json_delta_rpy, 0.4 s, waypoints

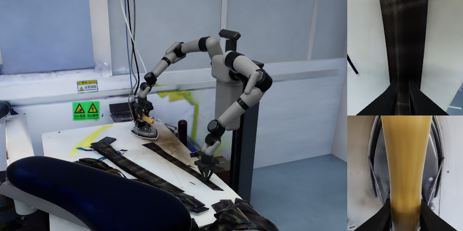R 418 -269 109, -4 2 -100, 98 18 -4, 32. L 302 395 19, 1 0 -100, -98 -21 -1, 13. Camera 918 1636 837, -32 -88 -34, -94 34 0

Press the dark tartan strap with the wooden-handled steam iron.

{"right": {"position": {"x": 7.0, "y": -49.2, "z": 10.3}, "rotation": {"roll": -0.8, "pitch": -2.1, "yaw": -0.6}, "grip": 0.00}, "left": {"position": {"x": -2.9, "y": -1.1, "z": 11.3}, "rotation": {"roll": 0.1, "pitch": 0.2, "yaw": -0.1}, "grip": 0.41}}
